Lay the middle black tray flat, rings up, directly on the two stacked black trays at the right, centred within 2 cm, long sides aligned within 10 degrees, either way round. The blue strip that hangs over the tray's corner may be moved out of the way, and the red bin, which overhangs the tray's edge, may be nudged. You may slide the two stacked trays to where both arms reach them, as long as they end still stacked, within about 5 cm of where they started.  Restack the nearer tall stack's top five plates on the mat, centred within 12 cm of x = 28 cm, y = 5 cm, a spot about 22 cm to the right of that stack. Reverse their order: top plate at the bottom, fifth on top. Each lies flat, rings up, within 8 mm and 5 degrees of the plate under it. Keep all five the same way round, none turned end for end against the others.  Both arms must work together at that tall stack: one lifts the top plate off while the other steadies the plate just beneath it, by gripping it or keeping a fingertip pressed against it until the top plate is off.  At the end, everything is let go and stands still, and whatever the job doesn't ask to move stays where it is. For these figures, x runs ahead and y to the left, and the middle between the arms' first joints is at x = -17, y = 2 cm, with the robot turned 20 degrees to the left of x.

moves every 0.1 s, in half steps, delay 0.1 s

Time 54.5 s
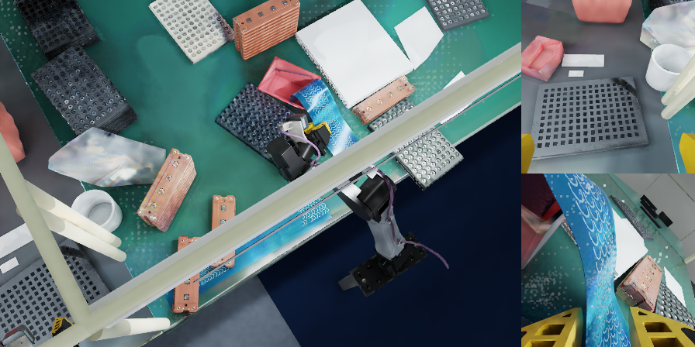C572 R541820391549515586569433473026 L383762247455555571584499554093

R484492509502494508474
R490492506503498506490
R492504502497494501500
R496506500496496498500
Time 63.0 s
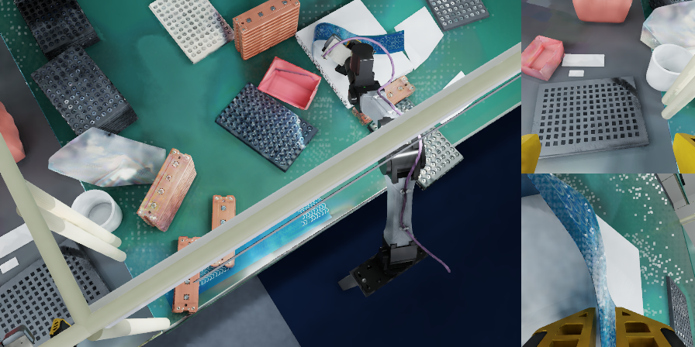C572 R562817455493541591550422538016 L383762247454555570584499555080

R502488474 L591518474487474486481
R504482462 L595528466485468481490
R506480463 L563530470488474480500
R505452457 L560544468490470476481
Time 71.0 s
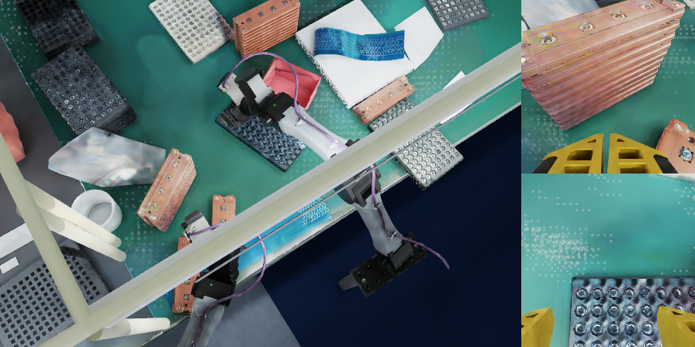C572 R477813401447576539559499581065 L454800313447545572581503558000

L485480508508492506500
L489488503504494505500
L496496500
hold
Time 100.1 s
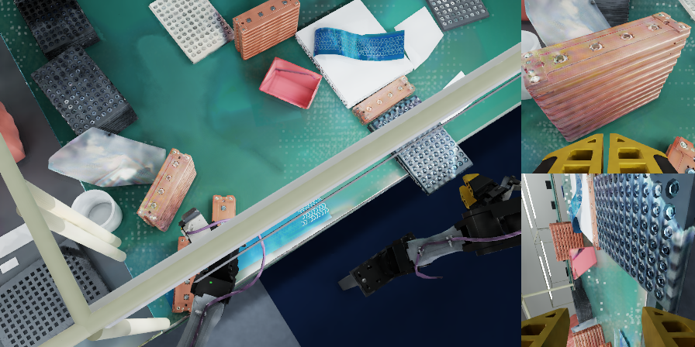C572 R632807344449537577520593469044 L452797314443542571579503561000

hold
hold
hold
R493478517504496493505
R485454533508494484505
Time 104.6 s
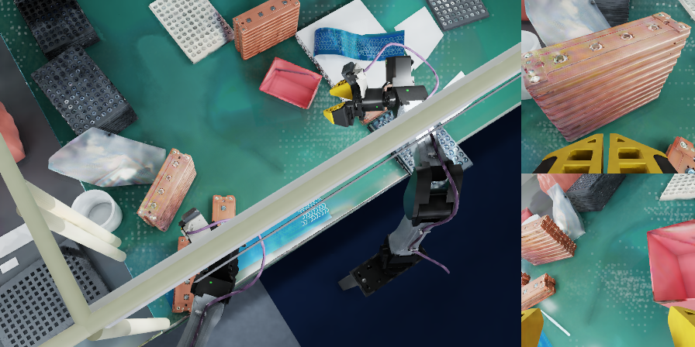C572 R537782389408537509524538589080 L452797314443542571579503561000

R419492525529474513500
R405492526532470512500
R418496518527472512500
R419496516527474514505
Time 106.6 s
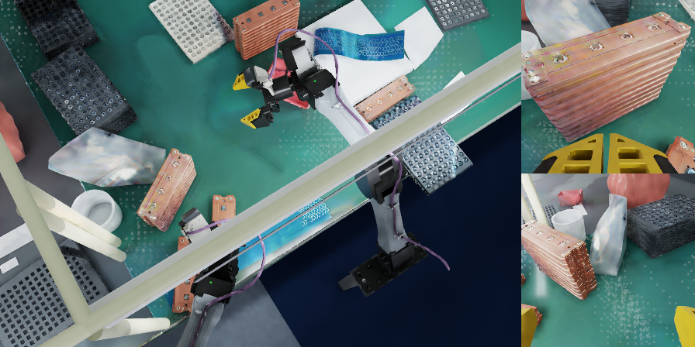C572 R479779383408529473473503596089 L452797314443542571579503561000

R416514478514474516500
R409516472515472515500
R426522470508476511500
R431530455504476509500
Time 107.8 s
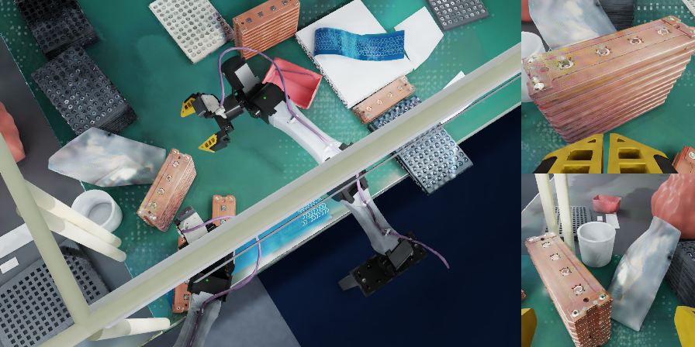C572 R452781365415527454450492586089 L449798316442541570578503563000

R457548452495482504500 L481528524498506499500
R457548452495482504500 L476530524
R462546462495484504500 L479528518
R463542462495486504500 L487520516500506500500
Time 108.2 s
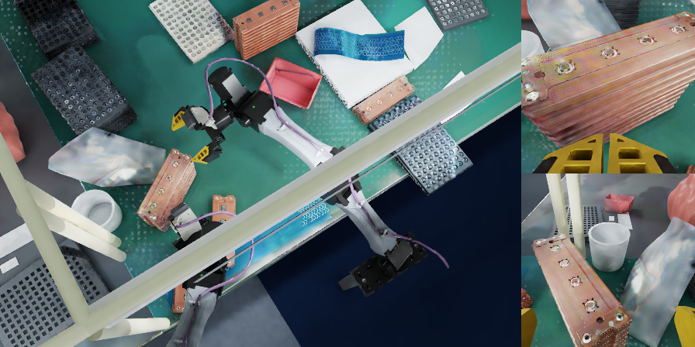C572 R448784358419527449445494583089 L445801319441542569577503563000

R468540467495486504500 L491514513501506498500
R472538472495488504500 L493514510
R474540477495488504500 L494516508
R476542476494490503500 L494516508
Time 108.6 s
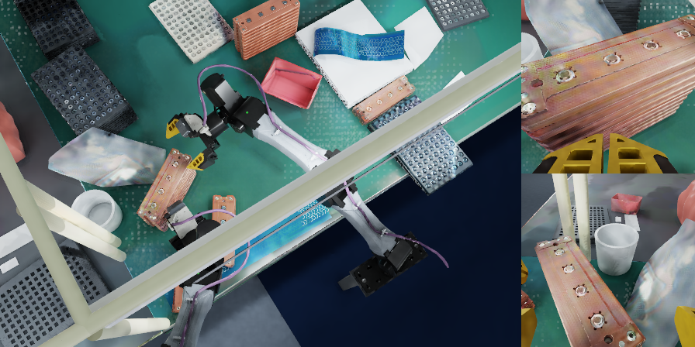C572 R445786354420527446443494582089 L443801320442541570578502563000

R475540478494490503500 L494516508
R475540475495488504500 L492516507
R474542477496488503500 L494514508
R476540481495490504500 L496514507
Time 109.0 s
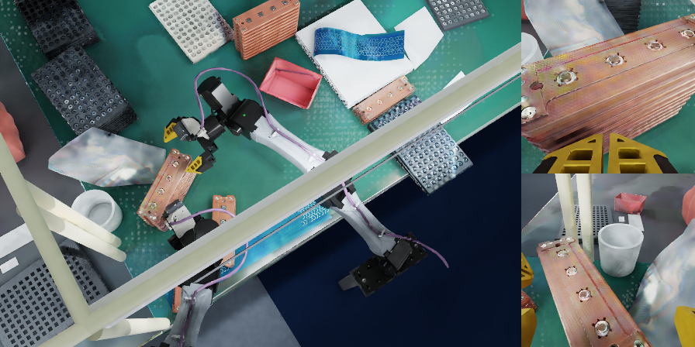C572 R443787352422528444441495581089 L442802321442542570578502563000

R483538484495492502500 L499512506
R487534486494492503500 L500512504
R488530489495492504500 L500510504
R488528489495492504500 L500512504
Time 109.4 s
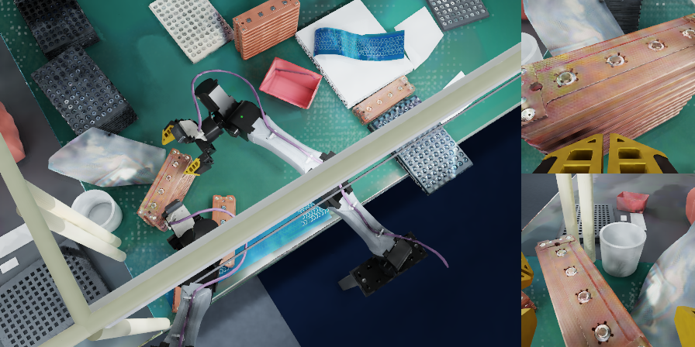C572 R443788351422528444440495580089 L442802321443542570578502562000

R488530489495492504500 L498510504
R487530491495494504500 L499510502
R488526493498496504500 L500506500
R490516497
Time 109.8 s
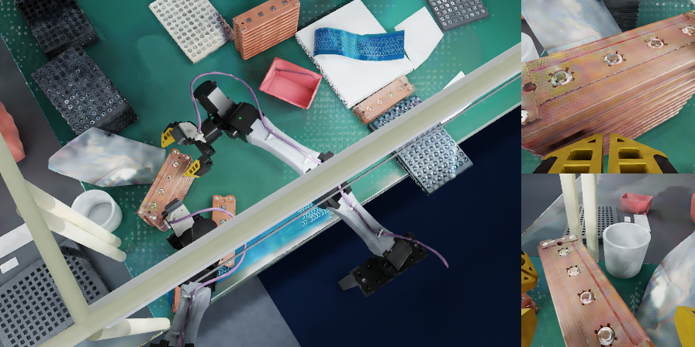C572 R442791350423526441439497579089 L441803321444542571579502561000

R495502502
R498494504
R501494503
R501496503
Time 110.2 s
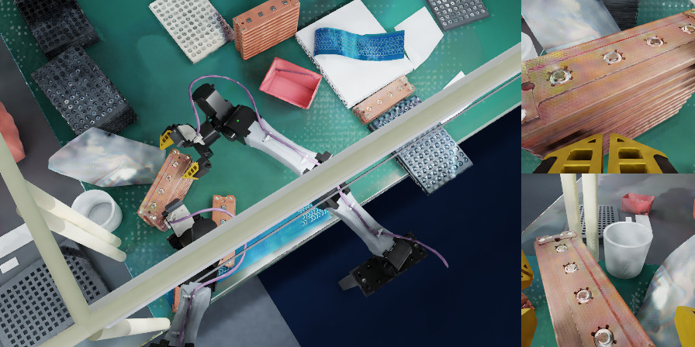C572 R441793350423525441438495578089 L441803321444542571579502561000

R502496501
hold
hold
R502496501
R502494501
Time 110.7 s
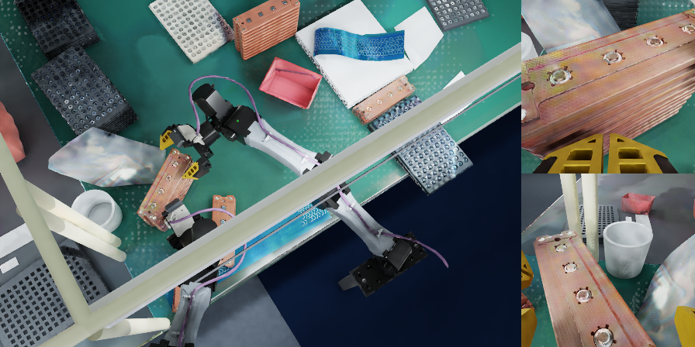C572 R441793349424525441438496578089 L441803321444542571579502561000

R502494501
R501494503
R501494503
R503504504499500497500 L493500501
R504514505500502496500 L487502502
R503520506499502493500 L484502505
R503520504499502493500 L486500504
R502524505499502493500 L494498503
R499528506501502494500 L500494504
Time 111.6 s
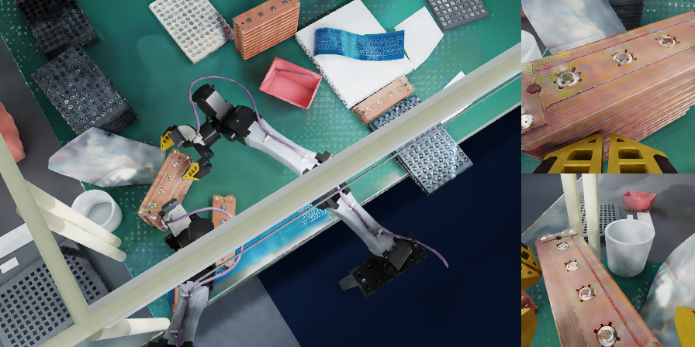C572 R441794349424526440438498578089 L439804321443543570578503562000

R499532506501502494500 L500494504
R498538508499502493500 L500496504
R496542507499502493500 L500496504
R496540507499502493500 L498494504
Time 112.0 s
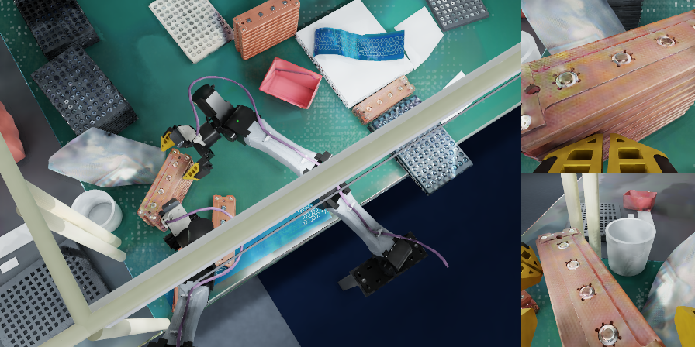C572 R441794349424526440438499578089 L439804322443543571579503562000

R498534508 L499496502
R499528506 L499496502
R499524506
R499524506
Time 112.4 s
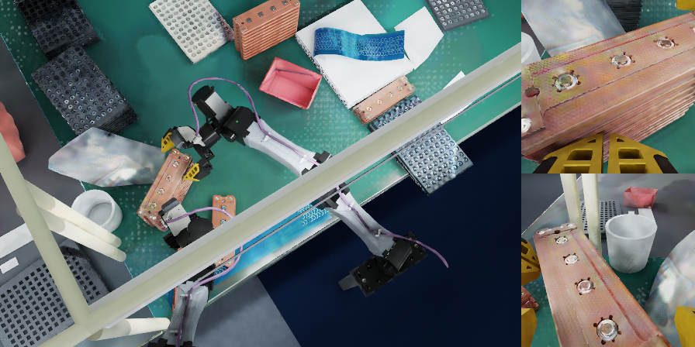C572 R441796349424526440438500578089 L439804322444542571579502561000

R499524506
R499524506
R499518506
R499506506
R498496504
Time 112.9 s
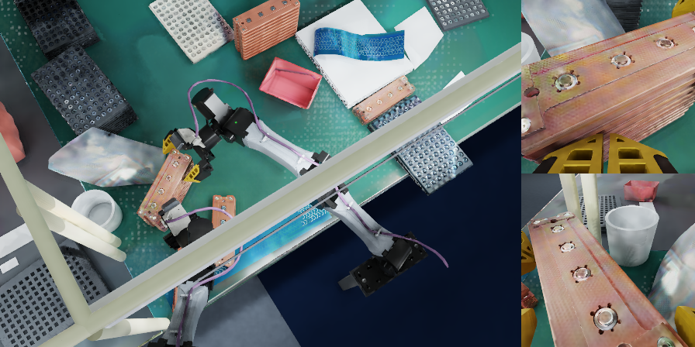C572 R441800349425528440438502579089 L439804322444542571579502561000

R498490504
R499492502
R499494502
hold
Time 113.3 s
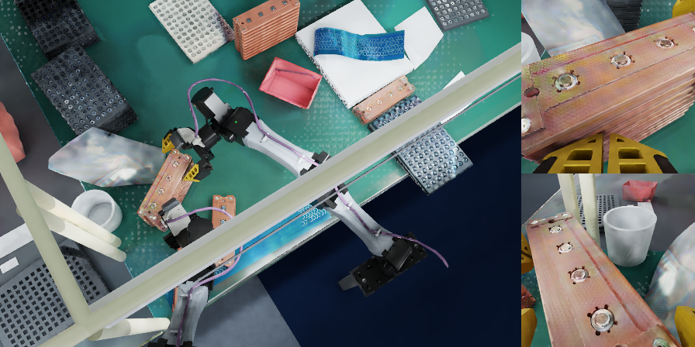C572 R441799350425528441438501579089 L439804322444542571579502561000

hold
hold
R502502501500500500478 L497496501
R502504501500500500478 L496496503
R500504500500500500462 L496496503
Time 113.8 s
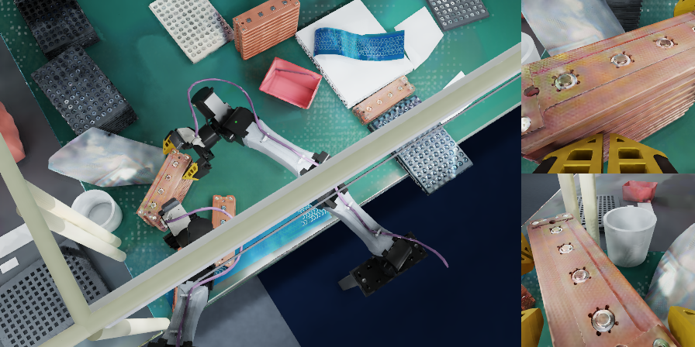C572 R441799350424528441438501579076 L439804322444543571579502561000

R500504500498500499470 L496496503
R501504498498500499471 L496496503
R501504498498500499471 L496496503
R501488498502500501471 L496496503
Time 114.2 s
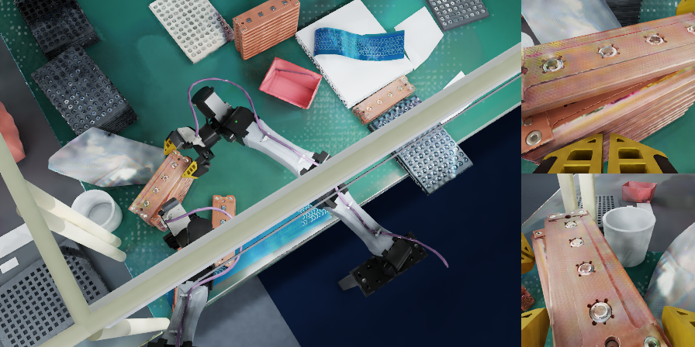C572 R441799350424528441438500579072 L439804322444543571579502561000

R502472496503500504490 L496496503
R506444494505500507490 L496496503
R508418493510500512490 L495496502
R531402496510508515490 L496496503
R556386500512516516490 L496496503
R559382504511516517490 L496496503
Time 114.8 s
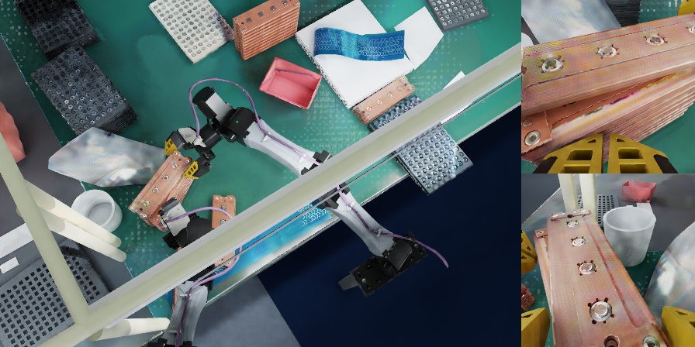C572 R443799349424529442440501580070 L439804322444543571579502561000

R559388520516522522474 L497496501
R564402529515526524474 L500500500
R580420524510530519474
R555414520511522522490
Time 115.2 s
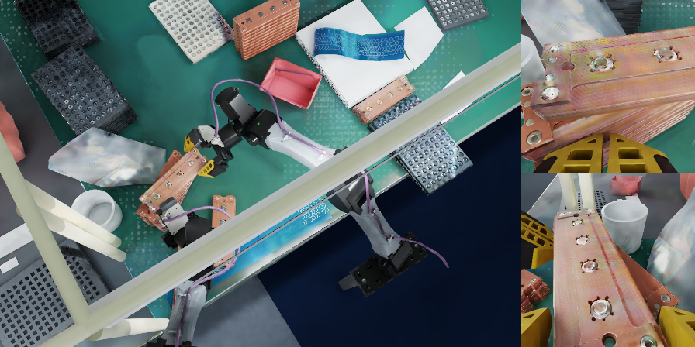C572 R455796351418532452450503587068 L438803322444542571579502561000

R551404523514522525490
R557404521516524525490
R577412518512528520490
R557410517514522521490
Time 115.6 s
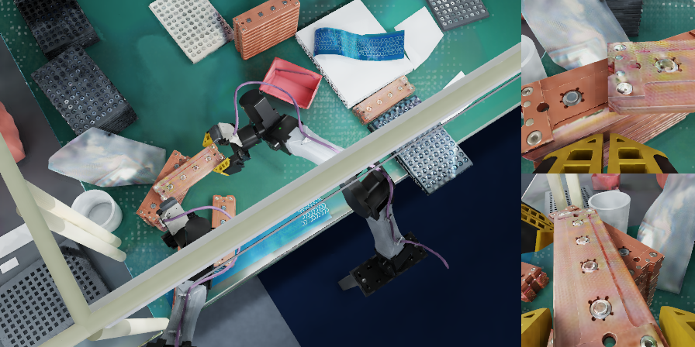C572 R466796355413533464463504593068 L438803322444542571579502561000

R556410523516524522490
R561416521516526522490
R578428519513530518490
R559424518515522519490
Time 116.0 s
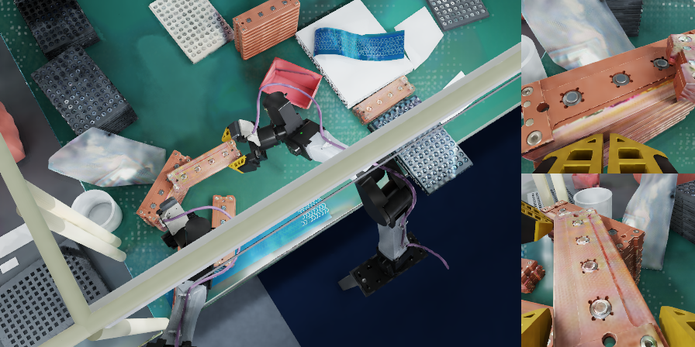C572 R477795358409534476476505597068 L438803322444542571579502561000

R557420521517522520490 L511506497
R561424521517524518490 L521510491
R578434519514530516490 L528514485
R559432518516522517490 L525516486
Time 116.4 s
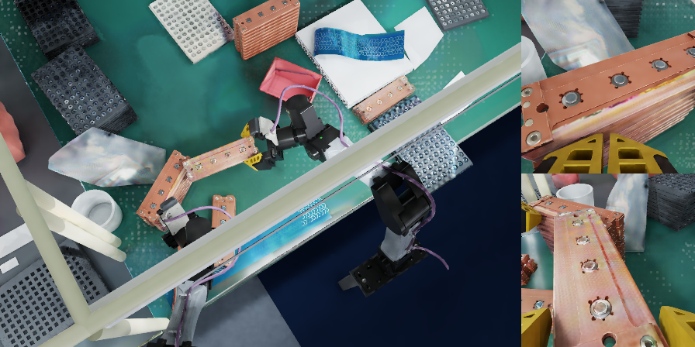C572 R488794361407535489490506599068 L439803323444542572579502561000

R551446518517522518490 L509524487
R550464517518520517490 L493532487
R561484514515524515490 L488540489
R551496518518522514490 L491538486496498500500
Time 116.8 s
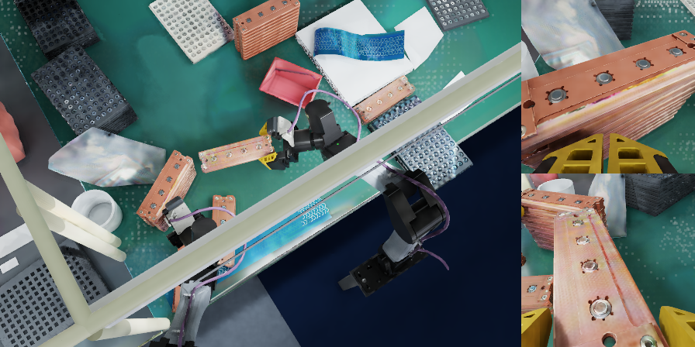C572 R498798363407536500503507600068 L442803323445540573580501560000

R538500518521516516490 L492532485494498499500
R525500518524512519490 L492524485
R520508517524510519490 L494520486
R518522521522510518490 L494522486
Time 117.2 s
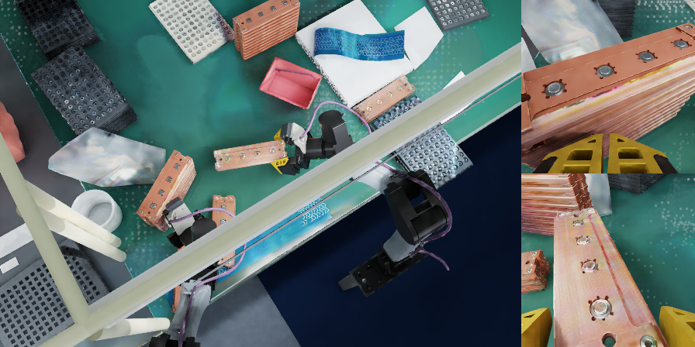C572 R506807364408537508512508599068 L441805323444540573580501560000

R518532521519510515490 L494522486
R515528519519508515490 L496520486
R509510518521506516490 L498512492
R504496518523506517490 L500506496
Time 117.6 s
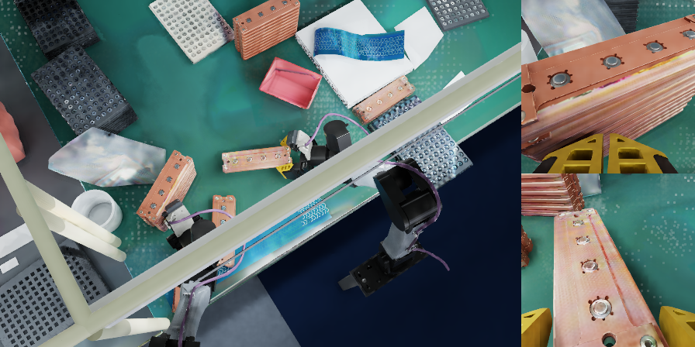C572 R511820365408538513517509598068 L441807322444542572579503561000

R501486516523504517490 L501504498
R499478515521504516490 L501504498
R497478514519502515490 L501504498
R498476512518502514490
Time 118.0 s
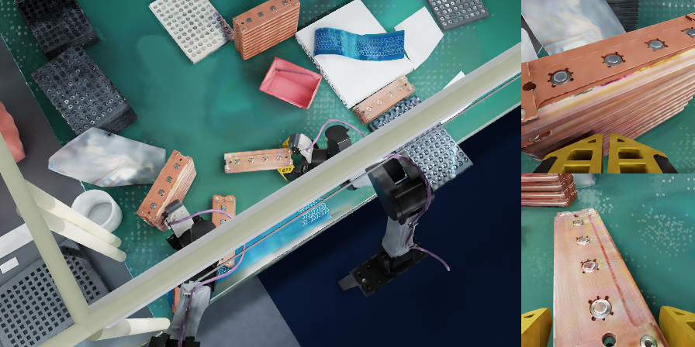C572 R511825366408537515519506598068 L441807322444542571579502561000

R497480510518500514490
R498480508516500513490
R496480507517500511490
R497480505515500510490
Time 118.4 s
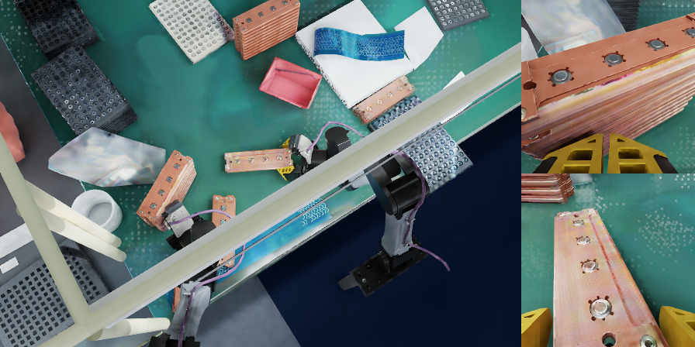C572 R512828367408536516519505598068 L441807322444542571579502561000

R497476505516500513490
R497472505514500512490
R497468505514500512490
R497464505515500510490
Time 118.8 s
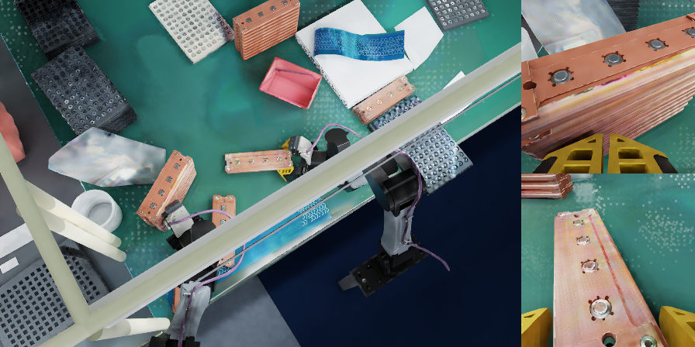C572 R512830367408536516519505598068 L441807322444542571579502561000

R497464505515500510490
R497464505515500510490
R496464507515500510490
R496466507513500509490
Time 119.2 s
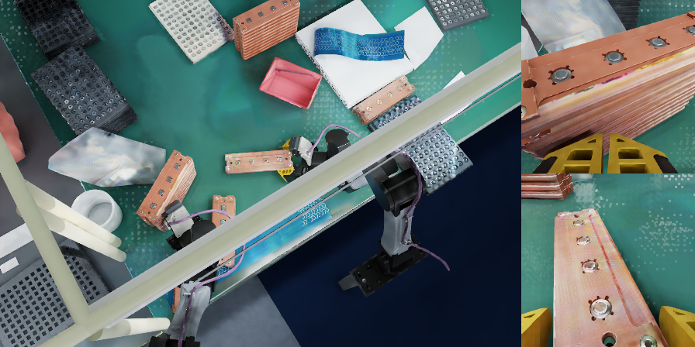C572 R512830366408534517519504598068 L441807321444542571579503561000

R496468507511500508490
R497474505508500506490
R496478503506498506490
R497484501
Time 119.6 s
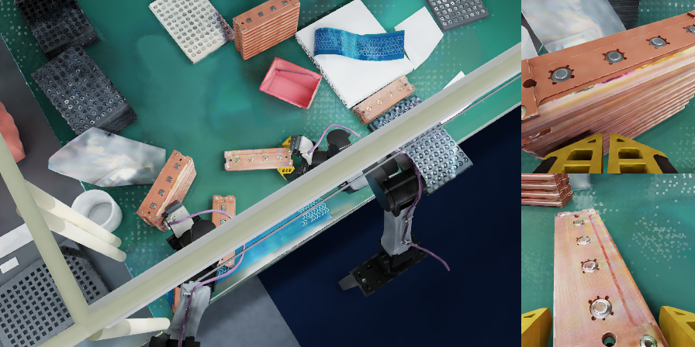C572 R511827367407531519520501598068 L441807321444542571579503561000

R498490499
R499496497
hold
hold
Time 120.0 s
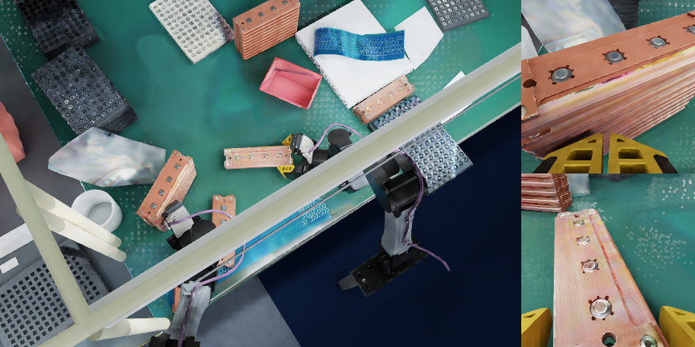C572 R511826368407530519520499598068 L441807321444542571579503561000

hold
hold
hold
hold
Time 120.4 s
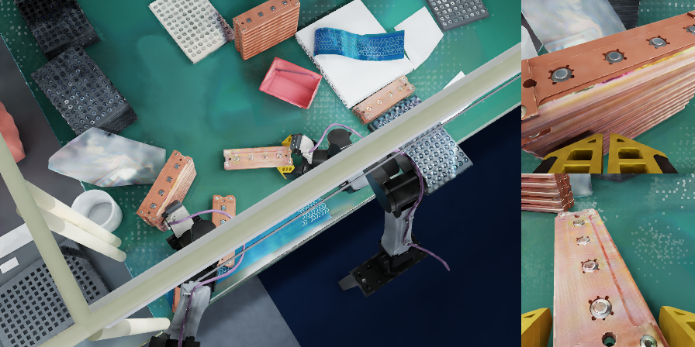C572 R511825367406529518519500598068 L441807321444542571579503561000

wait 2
R501516503499502497490
R501528503498502495490
R501534503
R501540503
R501546503
R501548503
R501542503
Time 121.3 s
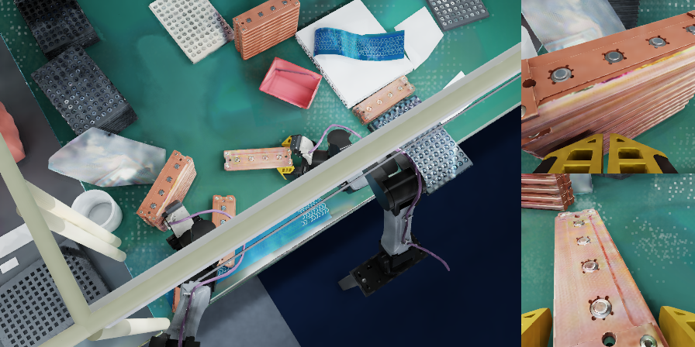C572 R511828367406530518519501598068 L441807321444542571579503561000

R500538504
R500532504502502496526
R500530504502502496526
R501528503500502496521
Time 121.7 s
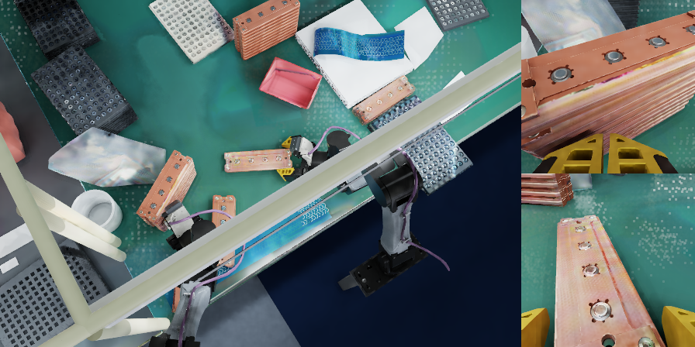C572 R511829367406529518519500598082 L441807321444542571579503561000

R502536501497502494500
R503540499493502492500
R504542497493502492500
R503508499493502492500
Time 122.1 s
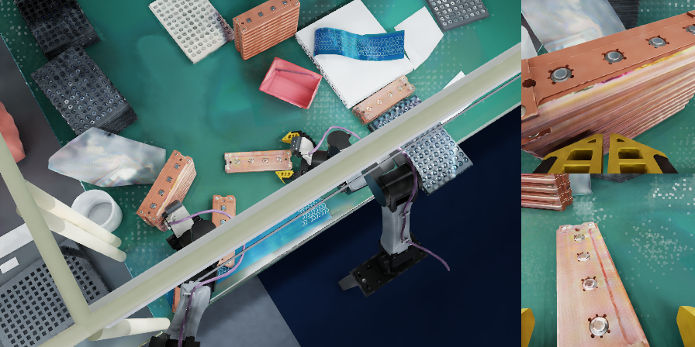C572 R511829368406528519519498598092 L441807321444542571579503561000

R502468501497502494500
R501454503
R489426503501498498500
R479422500499496497500
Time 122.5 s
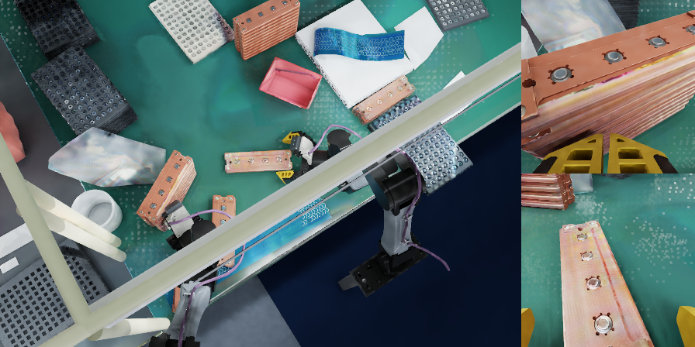C572 R511824368406529518518499598092 L441807321444542571579503561000

R472420494496494495500
R465418486496490495500
R458422480492488494500
R457426479492486494500
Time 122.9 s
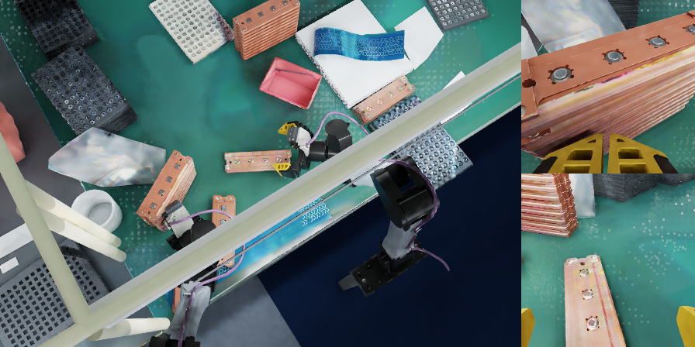C572 R507812369405528516515497599092 L441807321444542571579503561000

R470448480490490493500
R467450478493488492500
R461444475493486492500
R448428475496482495500
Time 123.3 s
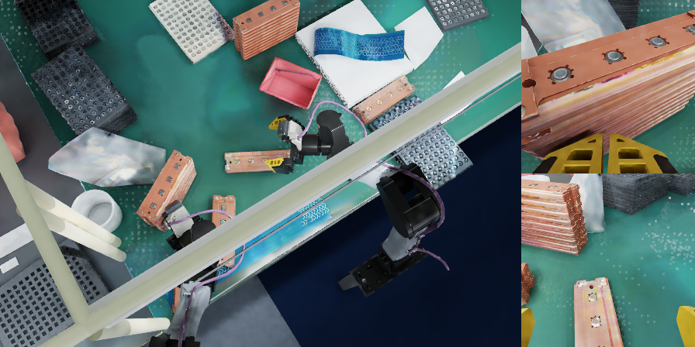C572 R500803368405530509509499600092 L441807321444542571579503561000

R460436477497484496500
R454446476499480497500
R444456473497476496500
R426454472499470497500
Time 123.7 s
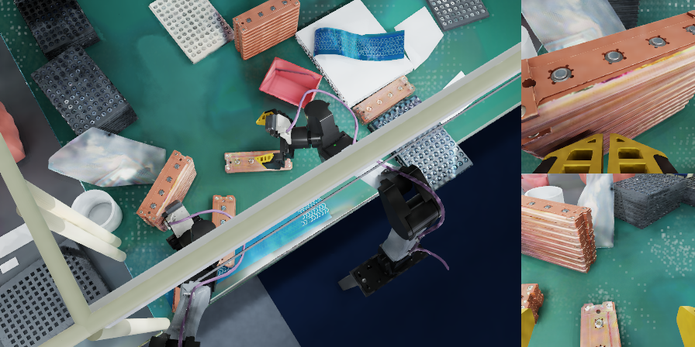C572 R493794367405530503502497600092 L441807321444542571579503561000

R441478475496474495500
R441508475493474492500
R435522477491470491500
R417516477495464493500
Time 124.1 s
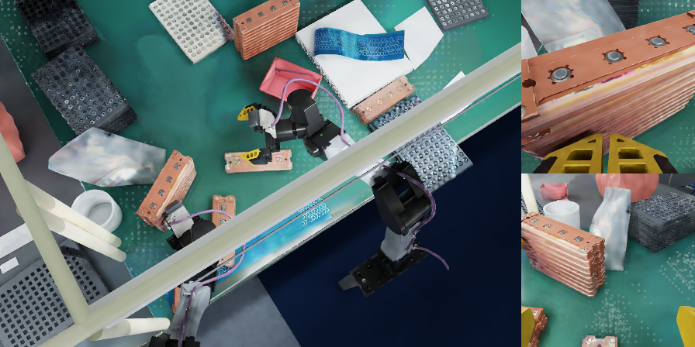C572 R482787366404528492490493599092 L441807321444542571579503561000

R412512474497462494500
R414510470498460495500
R418512470498462495500
R419518469497460494500
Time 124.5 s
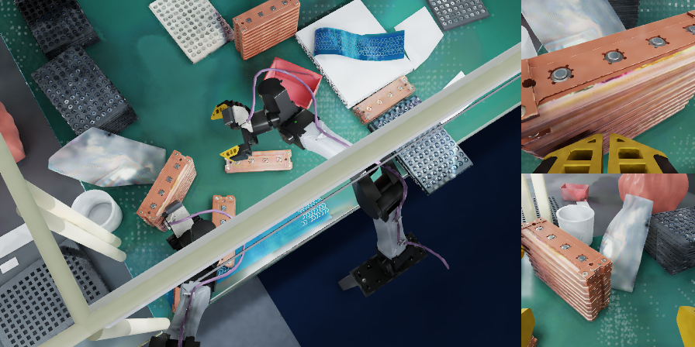C572 R467786366407528476473490596092 L441807321444542571579503561000

R421524465496460491500
R423528461494460490500
R438540447490464485500
R455550435486470484500
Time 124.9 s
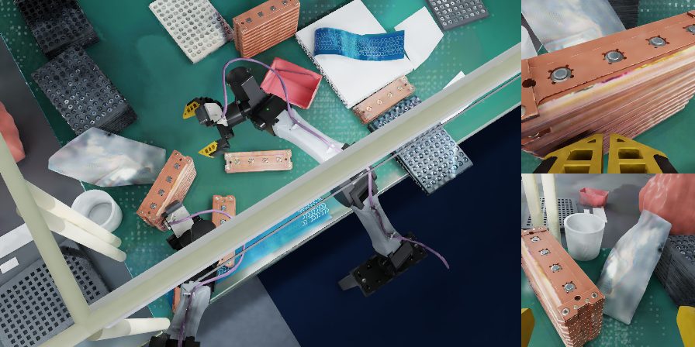C572 R450786365412527460455483588092 L441807321444542571579503561000

R470552432483476480500
R478546443484480483500
R485538451486486484500 L497500501
R492536455487488486500 L495500502
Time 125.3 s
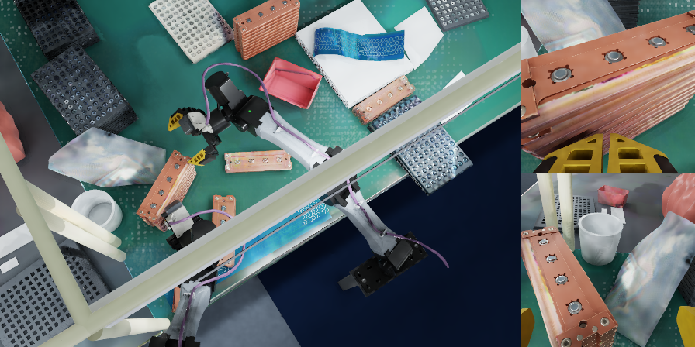C572 R445790360417529452447486584092 L441807321444542571579503561000

R496536457487490486500 L494500503
R494532460489490487500 L492500502
R493534462488490489500 L491500504
R492532464488492489500 L491500504
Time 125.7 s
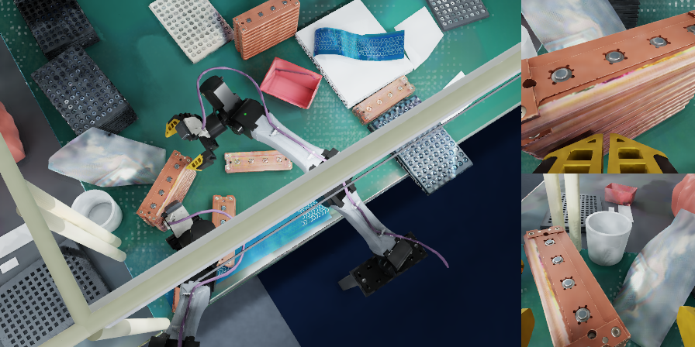C572 R443792356419530449444488582092 L440807321444543571579502561000

R495532463488492489500 L491500504
R494530465488492489500 L493498505
R496530469488494489500 L494496506
R498530474488494489500 L495496504
